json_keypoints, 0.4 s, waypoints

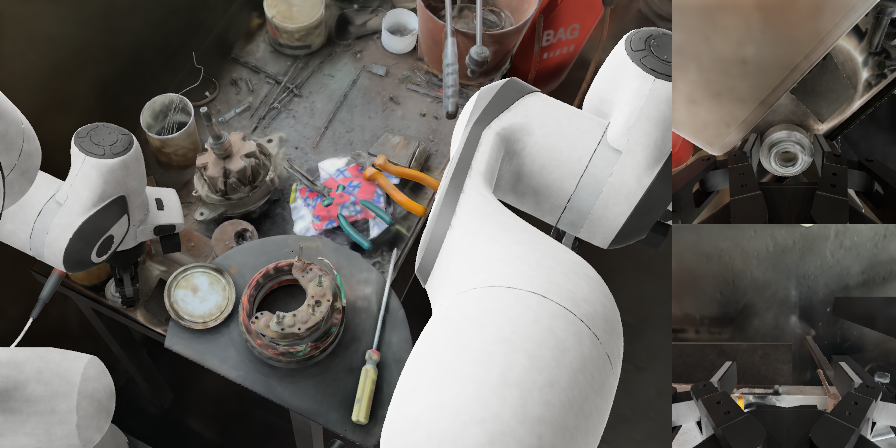R 455 -232 306, -1 0 -100, -100 0 1, 85. L 254 320 34, -18 6 -98, -71 -70 9, 46. Camera -29 -182 1102, 43 22 -88, 45 -89 0
{"right": {"points": [455.8, -232.2, 425.9, 507.5, -231.9, 305.6, 402.7, -232.3, 306.2]}, "left": {"points": [275.4, 312.2, 151.5, 230.1, 296.6, 36.6, 277.4, 343.0, 30.9]}}

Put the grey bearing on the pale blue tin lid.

{"right": {"points": [455.9, -232.2, 425.9, 507.8, -231.7, 305.6, 402.8, -232.2, 306.1]}, "left": {"points": [274.5, 300.0, 330.7, 250.5, 303.2, 212.4, 270.1, 321.0, 211.9]}}
